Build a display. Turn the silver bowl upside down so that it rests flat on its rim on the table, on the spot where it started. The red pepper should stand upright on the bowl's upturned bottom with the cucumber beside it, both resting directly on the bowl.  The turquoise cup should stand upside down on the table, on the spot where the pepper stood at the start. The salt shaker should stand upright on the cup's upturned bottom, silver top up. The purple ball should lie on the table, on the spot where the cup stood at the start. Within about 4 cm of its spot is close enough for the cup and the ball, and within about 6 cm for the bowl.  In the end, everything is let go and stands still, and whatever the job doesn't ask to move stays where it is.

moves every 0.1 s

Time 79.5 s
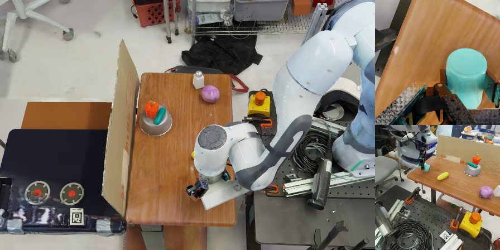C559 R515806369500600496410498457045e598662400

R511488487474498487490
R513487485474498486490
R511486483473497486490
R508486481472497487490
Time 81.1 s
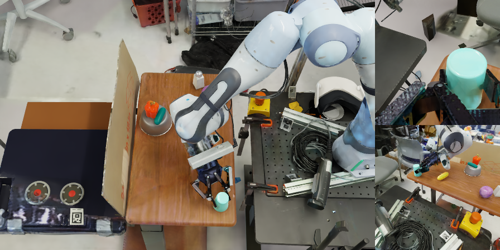C559 R527806363537556426410504457045e580678424

R486488490491500501490
R486486492492500501490
R487486493492500501490
R487486493492500501490
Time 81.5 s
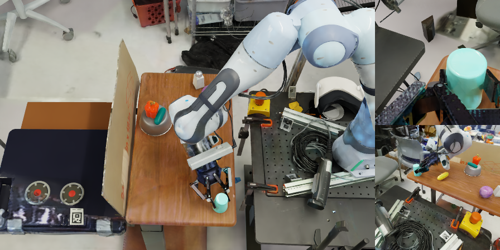C559 R527806362538555426410503457045e580679424

R488487494492500500490
R489489495493500500490
R492494497495500500490
R496498498
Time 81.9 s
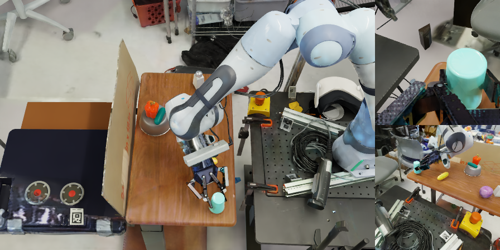C559 R524803361537551423410501457045e579680425

hold
R501501499
hold
hold
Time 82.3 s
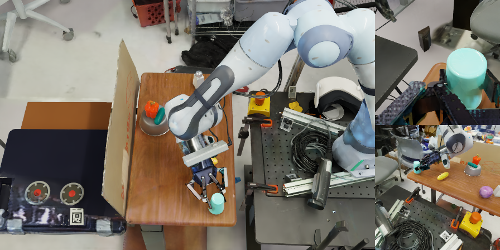C559 R523803360537550422410500457045e578681426

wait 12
R502500500
R502501500
R503501500
R502501500
hold
hold
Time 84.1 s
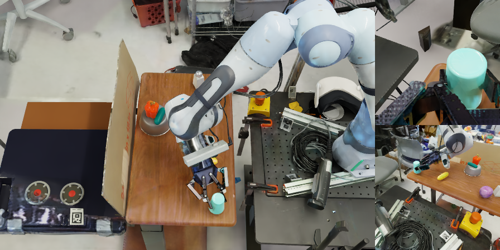C559 R524803360538550422410500457045e579681425

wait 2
R499503500502501500490
R497506499503501501490
R497507499503501501490
R497510499503501501490
R497511499
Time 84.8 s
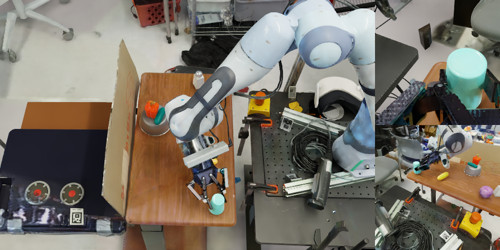C559 R524804360537551423410501457045e578681425

R497511500
R497512500
R497514500
R497513499
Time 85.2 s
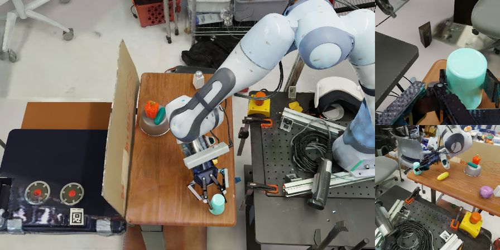C559 R524805360537552423410501457045e578681424

R496515499
R496517498
R496517498
R495518498
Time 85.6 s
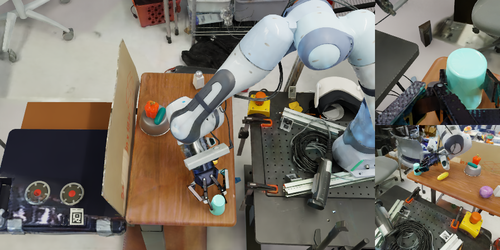C559 R524807360537553423410502457045e578681424

R500500500500500500490
hold
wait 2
R500500500499500501521
R500500500498500501521
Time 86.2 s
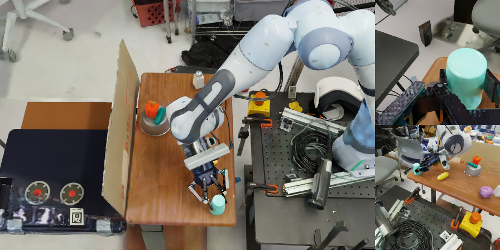C559 R524807360537553423410502457048e578681424

R496494509498500501521
R491488518498500501513
R487481529500499503505
R484476538503498504500
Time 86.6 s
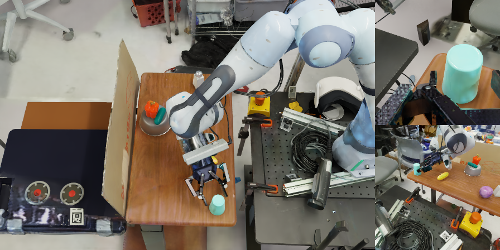C559 R523805363536553423409501459065e579681425

R487479532503497504500
R492483536505497505514
R496488539507496506514
R500491545509496507512
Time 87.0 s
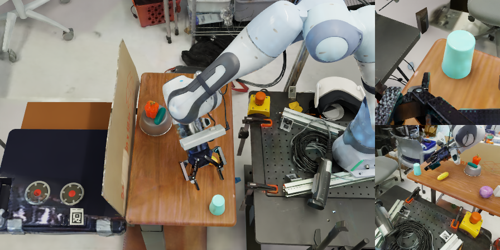C559 R518800375533560427409498458080e583676426

R503493550510495507509
R505494552510495508508
R505496552510495508506
R505499538507496506500
